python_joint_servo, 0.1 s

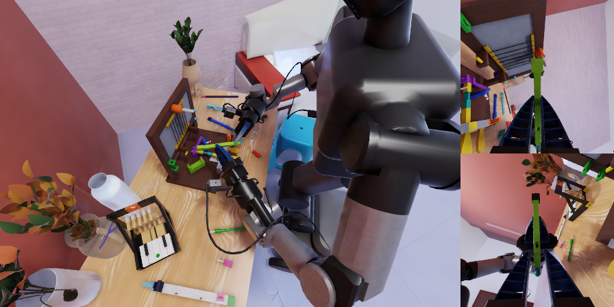R joints -10 -34 30 -90 -136 53 -133, 303 25 221, 21 98 6, 34 -2 -94, 24. L joints -5 47 -50 -96 32 -46 18, 357 76 240, 69 -67 27, -35 3 94, 12. Camera 220 458 796, 13 -55 -83, -97 -22 -1
right.servo_j([-0.174, -0.588, 0.522, -1.572, -2.368, 0.927, -2.326])
right.gripper.move(0.024)
left.servo_j([-0.088, 0.822, -0.868, -1.674, 0.561, -0.801, 0.308])
left.gripper.move(0.012)

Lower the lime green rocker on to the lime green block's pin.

right.servo_j([-0.180, -0.587, 0.525, -1.574, -2.365, 0.924, -2.324])
left.gripper.move(0.000)
